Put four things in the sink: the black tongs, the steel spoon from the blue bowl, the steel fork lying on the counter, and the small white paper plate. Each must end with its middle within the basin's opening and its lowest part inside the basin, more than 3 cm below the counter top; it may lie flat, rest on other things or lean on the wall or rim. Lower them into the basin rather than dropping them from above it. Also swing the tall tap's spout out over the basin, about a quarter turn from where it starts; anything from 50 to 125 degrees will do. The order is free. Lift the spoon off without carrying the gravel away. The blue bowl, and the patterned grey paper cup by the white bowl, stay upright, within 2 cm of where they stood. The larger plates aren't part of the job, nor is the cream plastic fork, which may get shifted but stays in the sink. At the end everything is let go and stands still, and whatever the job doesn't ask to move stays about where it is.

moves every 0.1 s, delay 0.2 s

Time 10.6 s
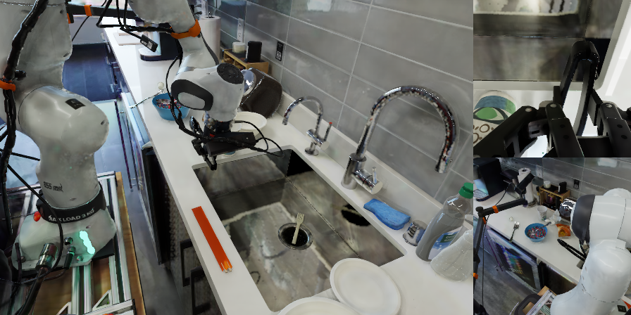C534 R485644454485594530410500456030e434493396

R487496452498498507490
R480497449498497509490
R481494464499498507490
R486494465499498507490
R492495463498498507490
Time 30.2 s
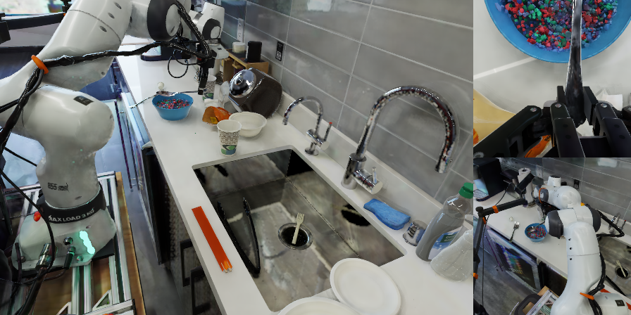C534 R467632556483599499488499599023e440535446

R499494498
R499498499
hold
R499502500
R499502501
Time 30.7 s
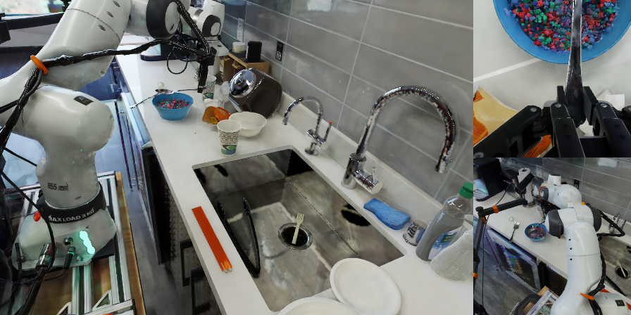C534 R466629555483598498489500599023e440534446

hold
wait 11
R506490495500497500490
R512480489501494500490
R521479477501489500490
R527481465500486501490
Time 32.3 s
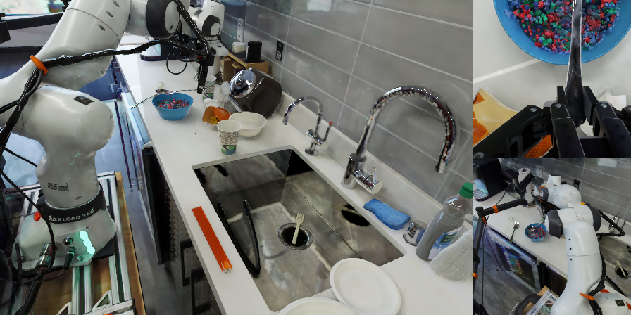C534 R467628555483599498488500599023e440533445

R531487455499484502490
R522492462498488502490
R520495460498487501490
R518497459498485501490
R521497455498483501490
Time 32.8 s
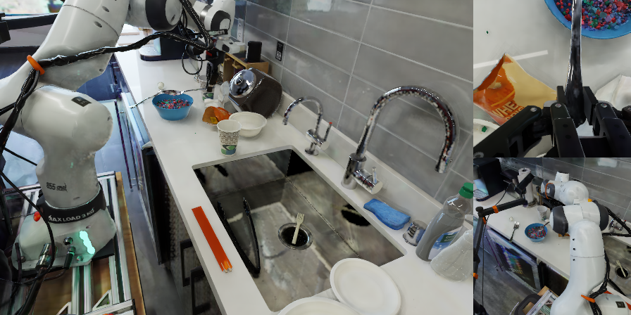C534 R478624546483598497475498597023e443527440

R518497462499486500490
R521495460499486499490
R522494458499484499490
R524493455500482499490
R519493464500486499490
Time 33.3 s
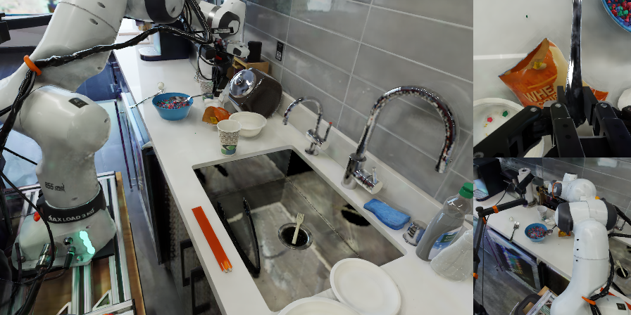C534 R486624534482598493460499591023e446522435

R520492463500486498490
R520491461500484498490
R523491457500482498490
R518492465500486498490
R519492463501486498490
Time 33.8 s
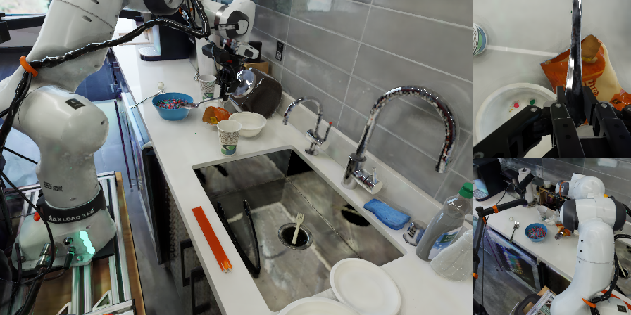C534 R494622521483598490445499583023e447517429

R520491462501484497490
R523491457501483497490
R518492464501486497490
R519492462501486497490
R520493460501484497490
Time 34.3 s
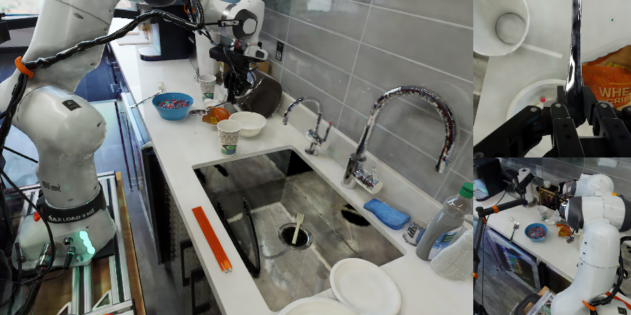C534 R502619509485598489433498574023e448512423

R523494456500482497490
R518495464500486497490
R519496463501486497490
R520498461501484496490
R523499456501483496490
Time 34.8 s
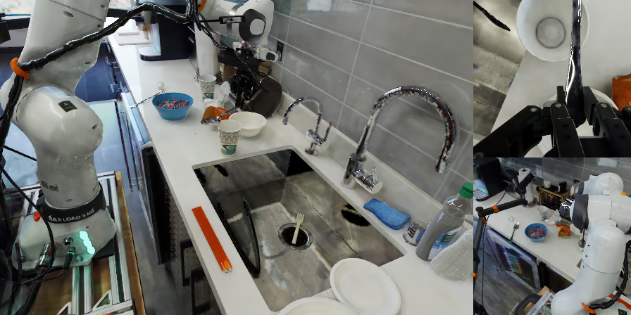C534 R510618496487598488423497564023e448507417

R518499464501486497490
R518501463501486497490
R519503462501484496490
R521506457501483496490
R517504465501486497490
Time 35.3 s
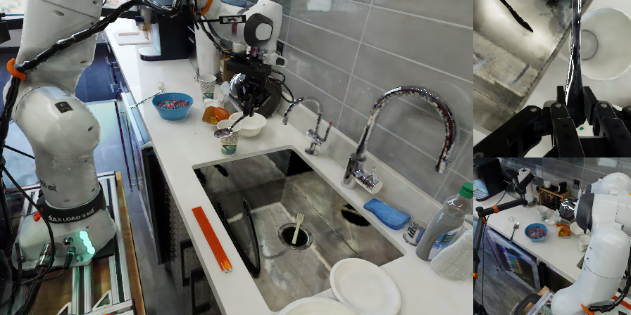C534 R517619483490599488414497551023e448504411

R517506464501486497490
R519508464501484496490
R521511460501483496490
R516508467500486497490
R516511467500485497490
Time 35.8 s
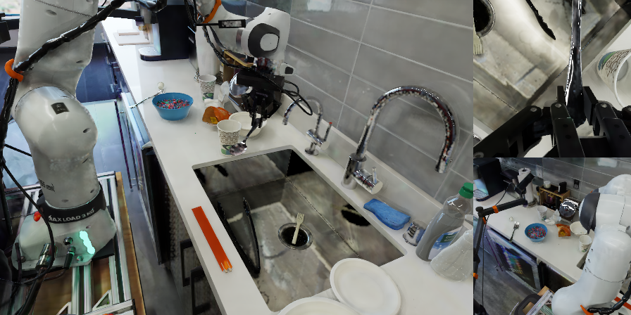C534 R524623470493599489407498538023e449502407

R518513467501483497490
R520517465501482497490
R516513471501485497490
R517517472500484497490
R517522473500482497490
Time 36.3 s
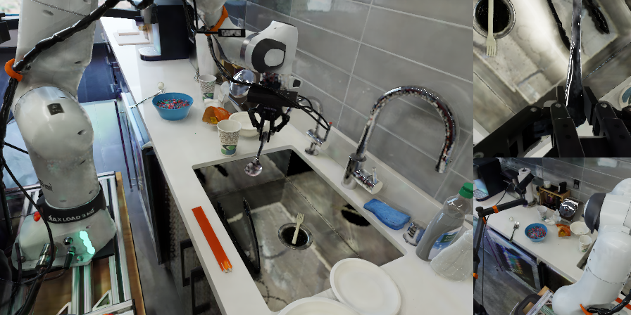C534 R530630458495599490403497523023e451502404

R519528471500480497490
R517524478500484498490
R517529480500484498490
R518533482500482498490
R518537482500480498490
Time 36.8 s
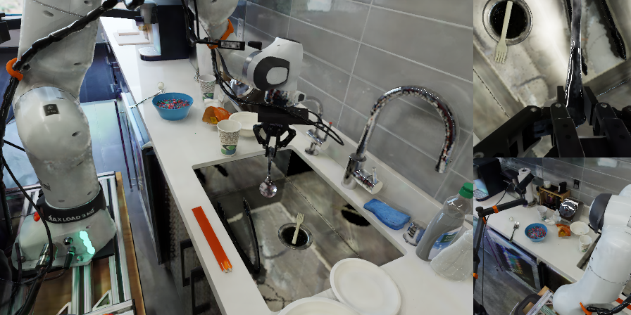C534 R534638448497599490400498507023e454504403

R517543484499479498490
R516547487499480498490
R515550491499480498490
R512538495499484499490
R512539498500486499490
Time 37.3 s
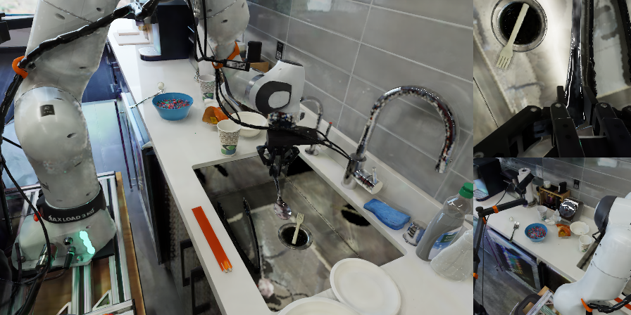C534 R538652441500599489401499487023e461509404

R513540501500487498490
R515545502500487498490
R514538503500489498490
R514541504500490499490
R514544505500490499490
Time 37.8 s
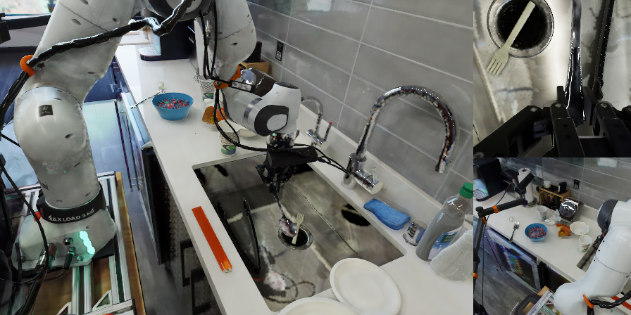C534 R539667438502599488403499475023e468517407

R514547505500491498490
R514540505500492498490
R513538505500493498490
R512533506501494499490
R512530507501494499490
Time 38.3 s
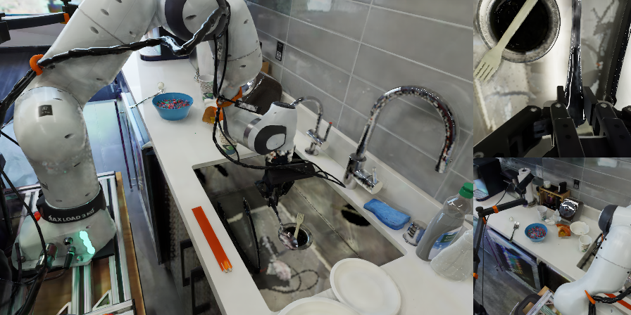C534 R539681438502599488405498470023e474526410

R511527507501494498490
R511522506501495498490
R510519506501495498490
R509516506501495499490
R509515506501496499490
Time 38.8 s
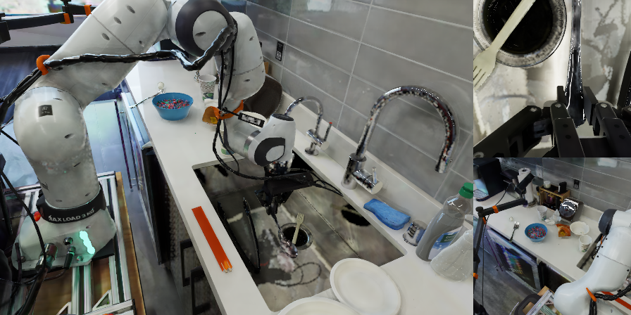C534 R540689438503599488405499469023e478532412

R509515506501496499490
R509513506501496499490
R508513506501496498490
R508513506501496498490
R507511506501496498518
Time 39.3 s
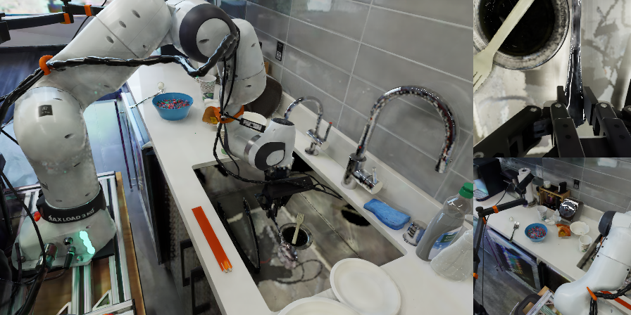C534 R541692438502599488405498469023e479535412

R507509506501496499517
R507507506501496499518
R507506506501496499510
R506506506500496499500
R506507506500496499500
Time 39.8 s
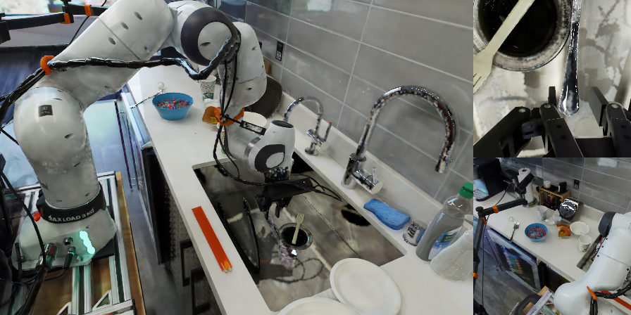C534 R541693438503599488405499468041e480536412

R505506505501497499500
R503505504
R501503503
R500501502
hold
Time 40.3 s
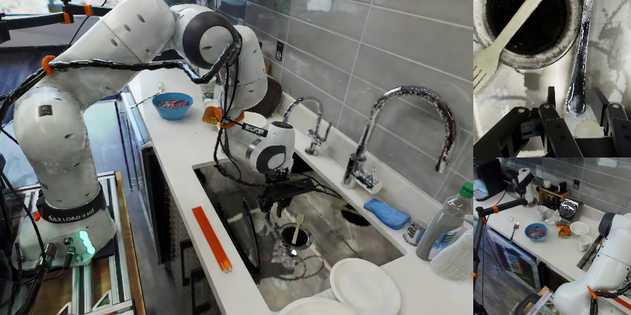C534 R542695439504599488406500465041e480538413

hold
hold
hold
hold
hold
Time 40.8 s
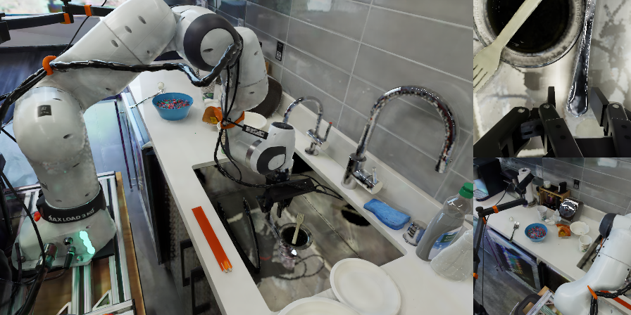C534 R542695439504599489406500465041e481538412

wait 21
R499480501
R498460501
R491438502500501500494
R484424501500502501494
R469420499500504502495
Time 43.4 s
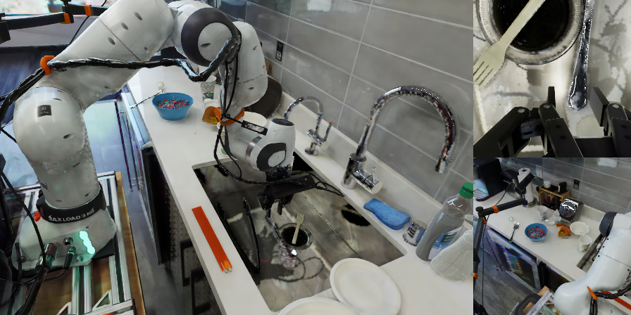C534 R543688440506599490406502465039e477532410

R458421497501506503500
R443431497502508503500
R433441498503510503500
R432457500504511503500
R436469502503510502500
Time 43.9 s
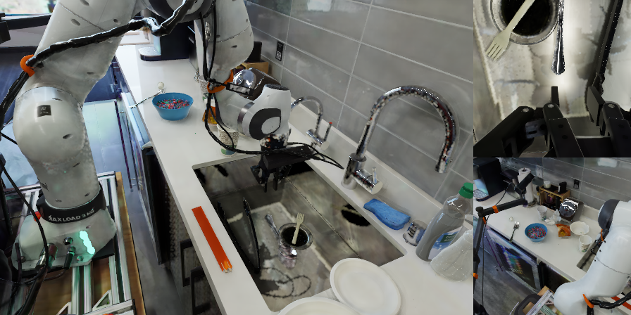C534 R532661442506600493405504470034e464512404

R442477504503510501500
R458485505503508500500
R461488510504507500500
R461489513504507500500
R458490517504508500500
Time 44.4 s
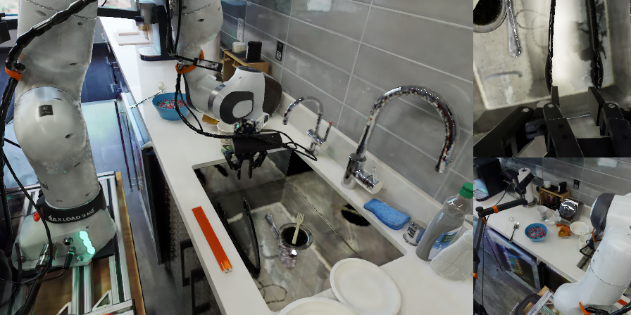C534 R511653443504600495402503480034e451501400

R466491515504507500500
R466490518504507500500
R465490520504507499500
R461491523504507499500
R468492520503506499500
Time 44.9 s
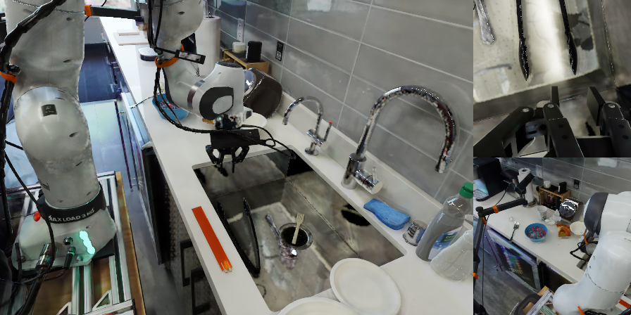C534 R497651447503600498401503487034e444497399

R467492522503506500500
R467492524503507500500
R463492528504507500500
R470493524504506500500
R469494525504506500500
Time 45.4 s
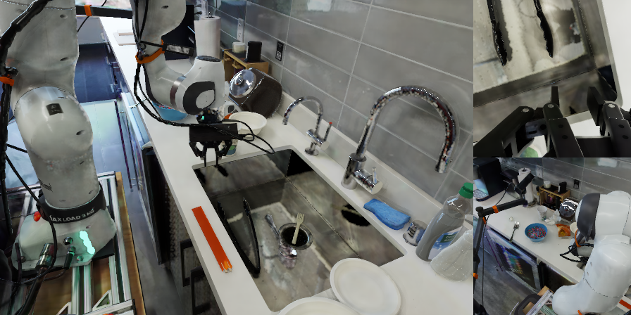C534 R483650454504600500400504493034e438495399

R469494527504506500500
R465494530504506500500
R471494527503505500500
R470494528503505500500
R469494530504505500500
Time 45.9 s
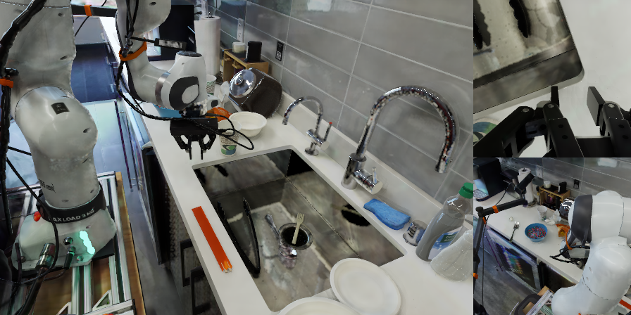C534 R470649462504600503400504498034e433494400

R465494533504505501500
R472495528503504501500
R471495529504505501500
R470495532504505500500
R466495535504505501500
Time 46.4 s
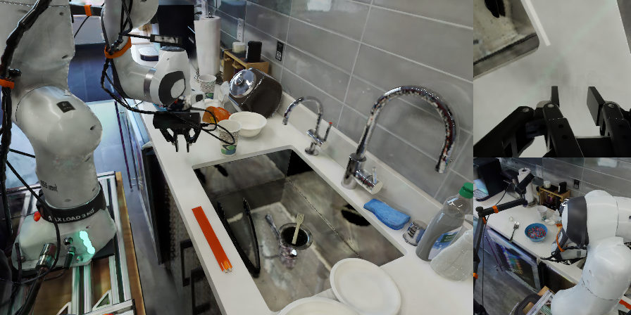C534 R459648470503600506400503502034e430494402

R471496531503504501500
R472497533504504501500
R472497537504504500500
R468497541505504500500
R474499536504503501500
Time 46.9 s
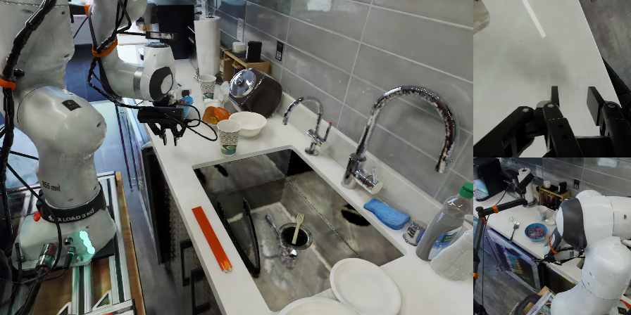C534 R447647478503599511400503507034e427494403

R474501538504503501500
R474503540504504501500
R470504545504504502500
R475505539503503502500
R475505541503503502500
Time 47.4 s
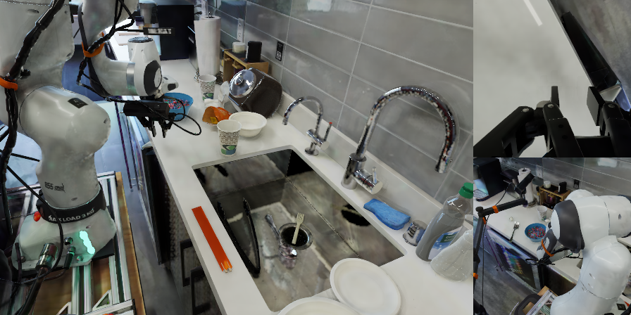C534 R435645488504599516401502511034e424494406

R476505543504503501500
R472505547505504501500
R477506541504503501500
R477507543503503501500
R477508546504503501500
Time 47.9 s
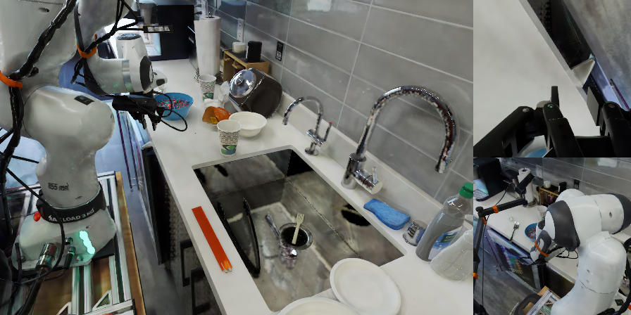C534 R424644499503598521401500514034e422496411

R475508551504504500500
R480509544504503500500
R480510546504503500500
R481511549504504500500
R480511554505504500500
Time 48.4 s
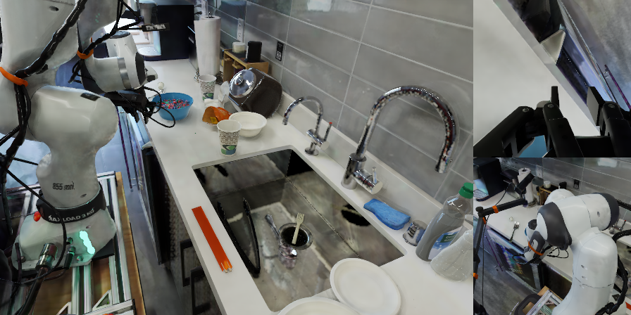C534 R414644510502597526401498517034e419499418

R484511547504503499500
R485512549504503499500
R486513552504504499500
R485513558505504499500
R488513550504503499500
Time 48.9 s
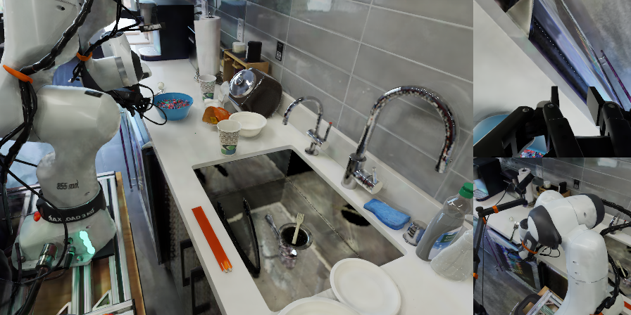C534 R407644523503595531402496521034e415504425

R489514552504504498500
R491515555504505498500
R491514560505505498500
R492514551503504498500
R494514552503505497500
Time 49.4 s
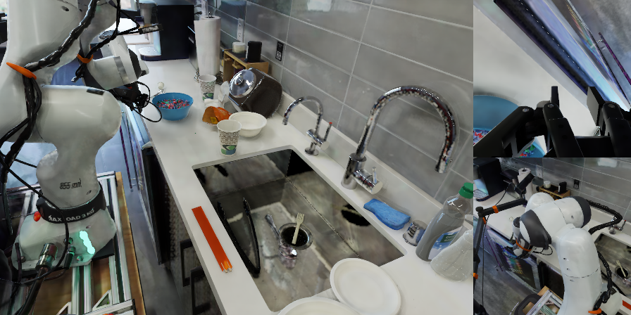C534 R403645538504593536404494526034e411510432

R495513555502507497500
R495512559502508496500
R495511551501507497500
R495508551501509497500
R496505552500511496500
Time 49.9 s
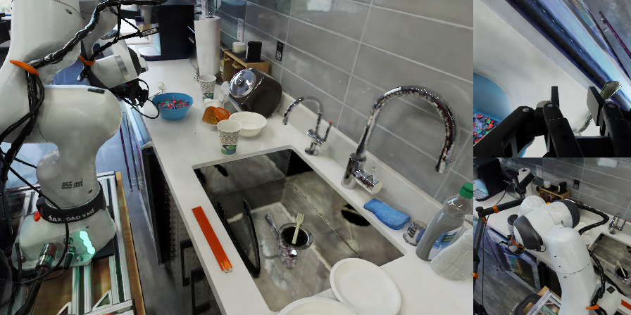C534 R401646553507591540405494531034e407518439

R497502553500512496500
R495502549500510496500
R496504543499510496500
R498507537498510496500
R499509533498509497500
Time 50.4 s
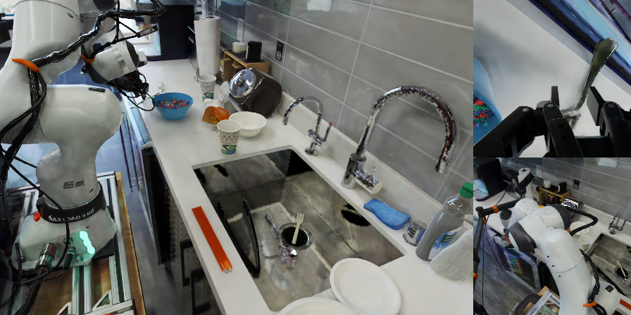C534 R400644567514590540409495542034e404525444

R498509529498508497500
R498509525498506497500
R497509522498506497500
R496508520498505498500
R495508518498505498500
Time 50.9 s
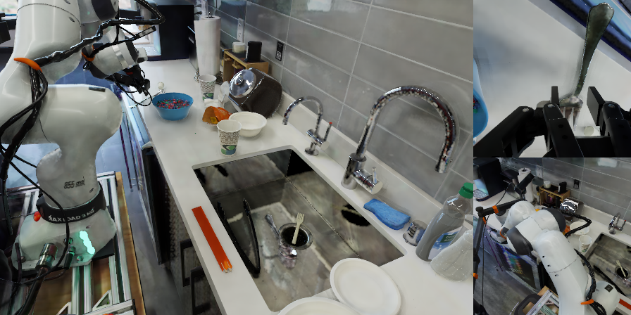C534 R402643575519590538413497550034e402531448

R495508518498505498500
R495508515498504498500
R495509512498503498500
R494509509498502498500
R494509507498502498500
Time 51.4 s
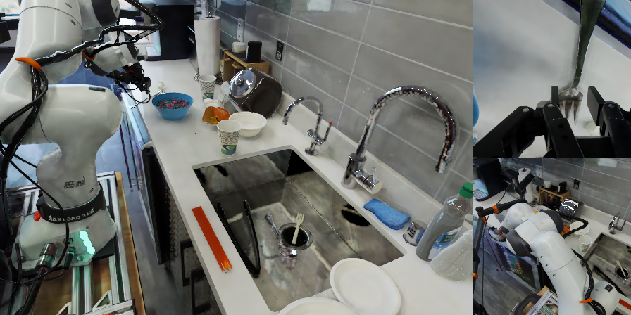C534 R402643579521590537415498553034e401535449

R494508505
R494508505
R494506506
R495502506
R498499505
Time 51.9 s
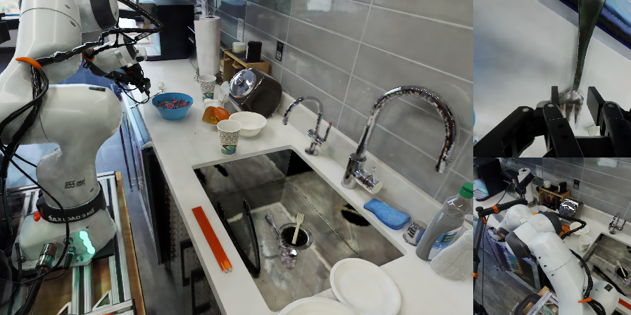C534 R401646579523591535416500555034e400537450

R501497503
R502497501
R502498500
hold
R500500498
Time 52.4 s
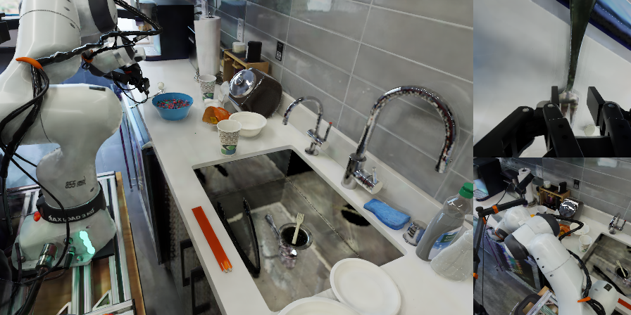C534 R401645581524590535416501555034e399539451

R500500498
R500500498
R500500498
R500500498
R500500498
R500500498
R500500498
R500500498
R500500498
R500500498
R500500498
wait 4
R499502500
R498507501500501500500
R499511503
R500516506
R502521509
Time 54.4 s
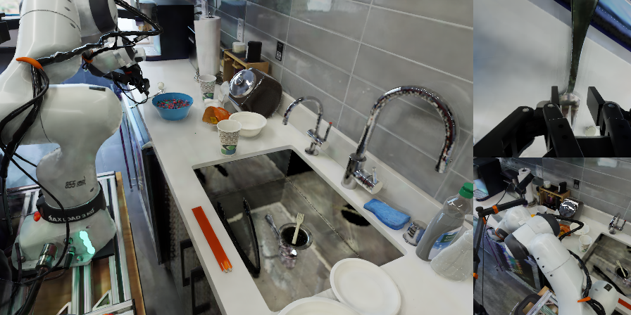C534 R400646580524591535417501555034e399540451

R504526513
R503524515
R502520517
R501515517
R499512517
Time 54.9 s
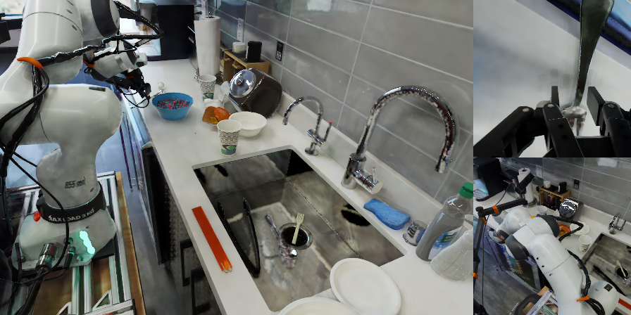C534 R402652580524591533417502556034e399543452

R498509516
R498507514
R498506513502500500466
R498505512502500500466
R498505512502500500469
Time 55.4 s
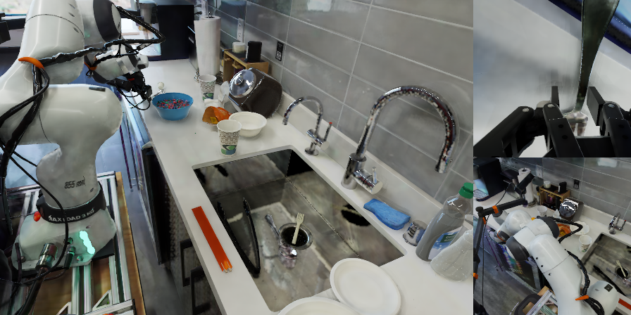C534 R402654581524591533417502556032e400545453

R498506511502500500478
R499505510502500500488
R499505508502500500491
R500505505501500500491
R500505502500500500491
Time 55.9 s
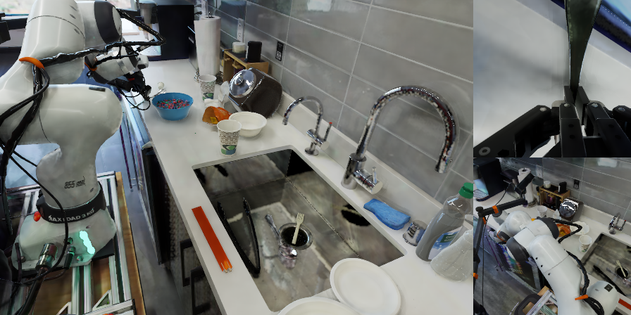C534 R402654583524591535417500556009e400547454

R500505500
R501505499
R501505498
R501505497
R500499497
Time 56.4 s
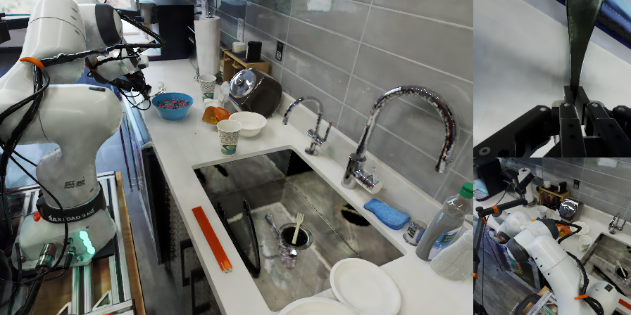C534 R402654585524591535417500556009e400548454

R500494497
R500483497
R500473497
R500473496
R500475495
R500481494
R500485493
R500487493
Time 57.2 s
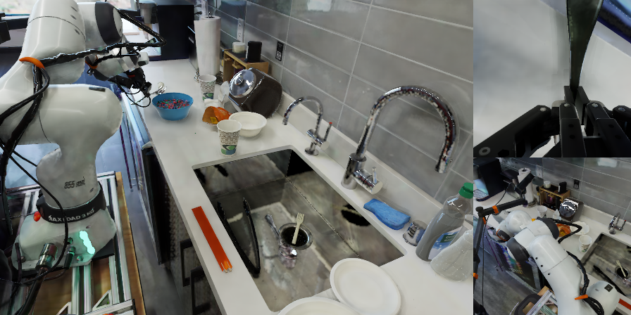C534 R402651586524590536417500556009e400547454

R500489493
R500492493
R500496493
R500499495
R500501497
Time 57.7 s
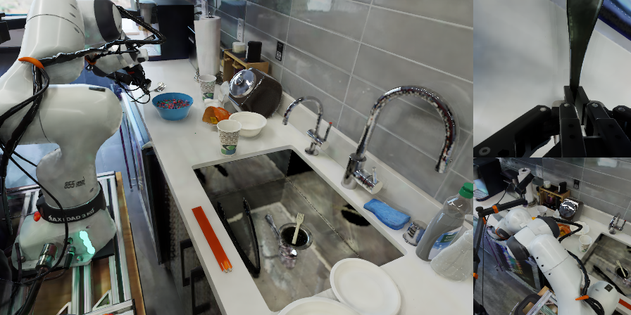C534 R402647585524591535417500556009e400545453

hold
hold
R500500502
R499500503
R499500503
